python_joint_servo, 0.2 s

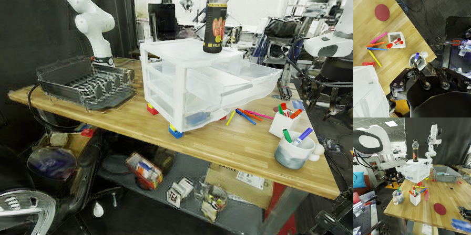R joints 4 -15 -5 -162 -16 148 -80, 366 -22 197, 2 -16 -99, -100 -3 -2, 35. Camera 189 539 450, 73 -40 -56, -47 -88 2
arm.servo_j([0.075, -0.262, -0.083, -2.835, -0.286, 2.580, -1.388])
arm.gripper.move(0.035)

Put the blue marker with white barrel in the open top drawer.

arm.servo_j([0.035, -0.195, -0.073, -2.830, -0.353, 2.638, -1.328])
